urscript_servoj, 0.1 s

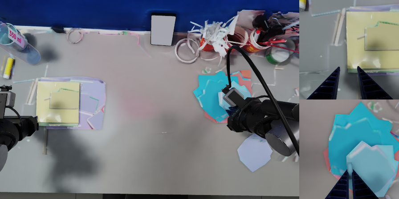R joints -26 -71 44 -107 -65 53 -99, 334 -280 47, 22 26 -94, 74 -67 -1, 8. L joints 10 38 8 -119 36 81 79, 290 376 60, 34 1 -94, 3 -100 0, 37. Camera 286 13 852, 9 -3 -100, 2 -100 3
servoj([-0.4578, -1.2322, 0.7693, -1.8645, -1.1357, 0.9263, -1.7339]) # right
rq_move(234) # right
servoj([0.1672, 0.6642, 0.1411, -2.0793, 0.6309, 1.4158, 1.3844]) # left
rq_move(164) # left

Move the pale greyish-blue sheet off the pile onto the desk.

servoj([-0.3897, -1.2745, 0.7603, -2.0078, -1.0441, 0.9025, -1.6128]) # right
rq_move(255) # right
rq_move(165) # left
